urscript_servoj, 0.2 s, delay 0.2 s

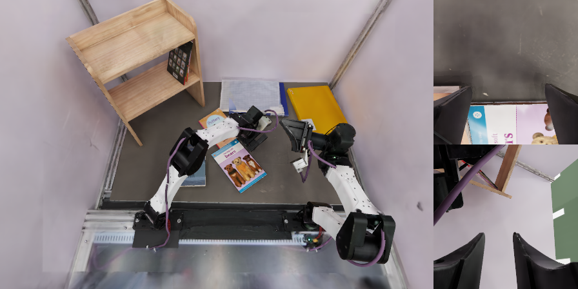R joints -6 58 32 29 -80 -114, 278 -171 307, 26 97 1, -44 11 89, 31. L joints -46 134 109 -37 3 8, 365 -82 24, 27 -37 -89, -82 -58 -1, 83. Camera -153 45 938, 48 2 -88, 1 -100 -2
servoj([-0.0970, 1.0144, 0.5652, 0.5083, -1.4031, -1.9941]) # right
rq_move(165) # right
servoj([-0.8085, 2.3305, 1.9002, -0.6522, 0.0547, 0.1331]) # left
rq_move(17) # left

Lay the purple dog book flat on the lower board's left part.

rq_move(162) # right
servoj([-0.8072, 2.3394, 1.8559, -0.6332, 0.0687, 0.1463]) # left
rq_move(14) # left
